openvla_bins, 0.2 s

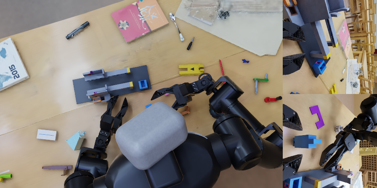R 60 53 1340, -81 38 44, -35 -92 15, 58. L -91 20 1375, 31 -78 55, 94 33 -5, 28. Camera 1403, 0 -16 -99

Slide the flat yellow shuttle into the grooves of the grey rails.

128 128 128 128 128 128 159 128 128 128 128 128 128 83
